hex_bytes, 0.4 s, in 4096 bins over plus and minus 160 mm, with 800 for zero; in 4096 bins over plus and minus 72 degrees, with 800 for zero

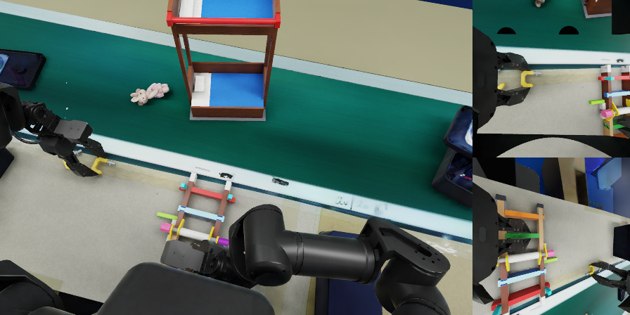R -125 856 84, -49 86 13, 26 0 97, 14. L -410 867 349, 25 97 -8, -29 0 -96, 47. Camera 881, 0 92 39, 100 0 0

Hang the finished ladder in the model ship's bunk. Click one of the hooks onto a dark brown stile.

8CF802670801802801FFF98F7A06307EA7FC85EF88
